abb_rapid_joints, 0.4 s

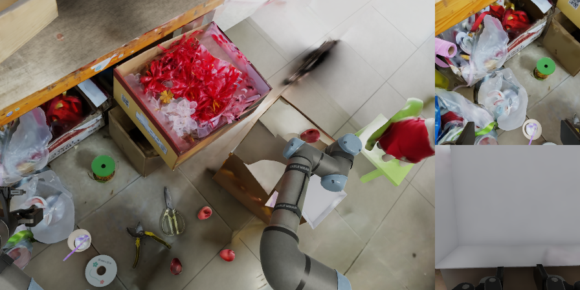R joints -121 -122 -72 -77 90 114, 531 -697 354, -1 1 -100, -57 82 1, 35. L joints -45 -52 -111 -85 70 40, 371 276 603, 48 0 -88, 1 -100 0, 87. Camera 157 17 1525, 38 -27 -89, -9 -96 25
T_ROB_R: MoveAbsJ [-121.3,-121.8,-71.8,-76.9,90.2,113.5], vmax, fine, tool0;
T_ROB_R: g_MoveTo 34.6;
T_ROB_L: MoveAbsJ [-44.8,-52.1,-111.4,-85.0,70.3,40.4], vmax, fine, tool0;
T_ROB_L: g_MoveTo 87.3;

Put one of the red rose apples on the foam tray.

T_ROB_R: MoveAbsJ [-121.2,-119.9,-62.2,-87.9,90.2,113.6], vmax, fine, tool0;
T_ROB_R: g_MoveTo 84.7;
